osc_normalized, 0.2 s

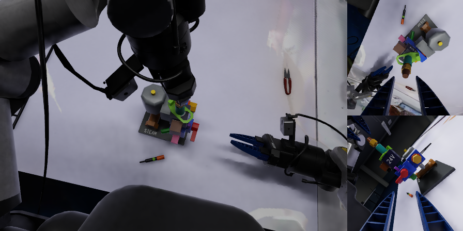R 344 -147 121, 8 100 5, 67 -2 -74, 40. L 356 25 321, 1 -16 -99, 77 63 -10, 41. Camera 127 -17 776, 36 8 -93, 22 -98 0

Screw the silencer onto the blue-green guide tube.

[0.000, 0.000, 0.000, 0.000, 0.000, 0.000, 0.21, 0.012, -0.013, -0.031, 0.149, 0.024, 0.032, 0.19]
